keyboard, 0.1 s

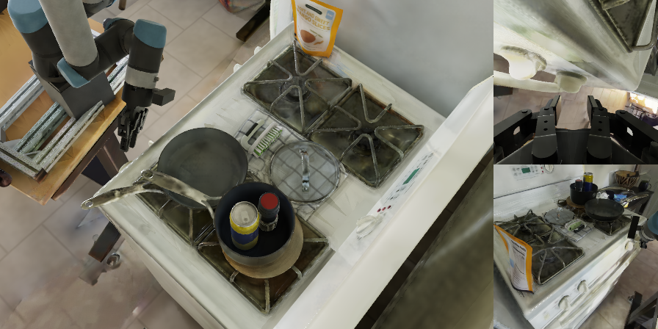R -305 1011 579, -27 71 -65, -17 -70 -69, 33. Camera 1009, 0 89 45, 100 0 0

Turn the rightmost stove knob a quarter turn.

> a1 r6 i2 e1 l1 z28
